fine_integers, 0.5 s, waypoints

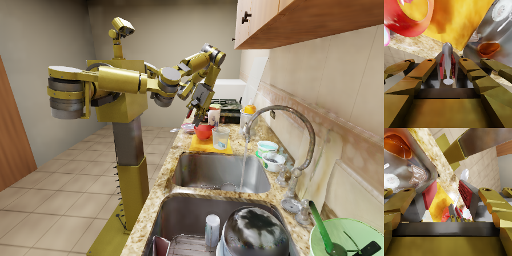R 373 -4 456, -40 18 -90, -71 56 43, 42. L 394 107 393, -31 -6 -95, 38 -92 -6, 11. Camera 475 -983 763, -9 93 -34, 100 10 0
37321,-427,45590,12539,-25098,-5006,4206,39410,10733,39301,-30399,-6131,5016,1119

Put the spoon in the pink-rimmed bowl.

37174,-348,45313,12550,-25136,-4923,4246,37921,15610,38301,-30836,3691,3150,438
